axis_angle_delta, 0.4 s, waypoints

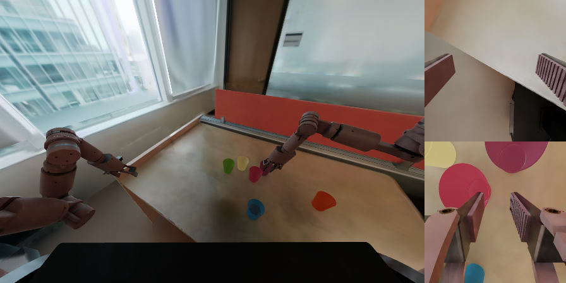R 506 -322 127, 22 9 -97, -19 -97 -13, 29. L 439 436 161, 29 -2 -96, 1 -100 2, 81. Base. Camera 56 2 675, 80 0 -61, 0 -100 0

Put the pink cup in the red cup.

right position: 0.2 0.8 0.2; rotation: -0.14 -0.51 0.85 0.3; gripper: 3.0
left position: 0.0 0.0 0.0; rotation: 0.00 -0.63 0.78 0.1
base: 0.0 0.0 0.1
